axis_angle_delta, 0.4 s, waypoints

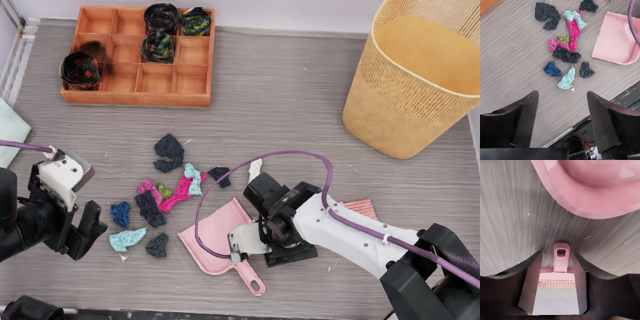R 199 -160 13, -1 -2 -100, 96 27 -2, 45. L 186 219 204, 61 -42 -68, -56 -83 0, 70. Camera 4 -33 863, 40 1 -92, 5 -100 2

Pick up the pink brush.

right position: -0.3 -0.3 0.4; rotation: -0.28 0.85 -0.45 1.1; gripper: 0.0
left rotation: -0.88 0.30 -0.36 0.1; gripper: 7.0
